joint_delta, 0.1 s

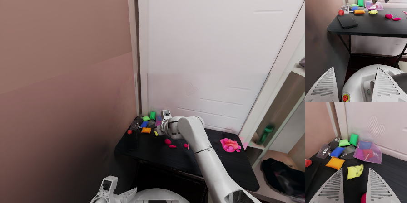R joints -59 2 -19 -108 23 -72 -26, 492 -33 76, 71 14 -69, 19 -98 0, 70. L joints 122 8 4 -141 1 44 -4, 188 168 -22, 69 -15 -71, -21 -98 0, 119. Base. Camera -121 24 645, 86 0 -50, -1 -100 0

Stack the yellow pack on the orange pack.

R505498497534498527505501 B500500500
